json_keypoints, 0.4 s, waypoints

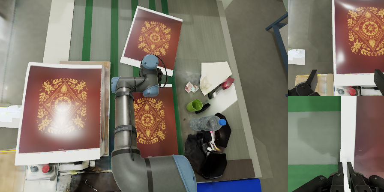R 774 -330 21, 0 0 -100, -100 0 0, 8. L 373 266 440, 51 1 -86, -1 -100 -2, 88. Camera 451 -201 923, 25 -15 -96, -5 -99 14
{"right": {"points": [774.1, -330.2, 140.9, 788.4, -330.3, 20.9, 760.2, -330.3, 20.9]}, "left": {"points": [312.1, 263.9, 543.5, 373.1, 211.9, 439.3, 373.8, 319.5, 441.5]}}

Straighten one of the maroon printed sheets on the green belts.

{"right": {"points": [774.1, -330.2, 143.1, 804.3, -330.4, 23.2, 744.6, -330.4, 23.0]}}
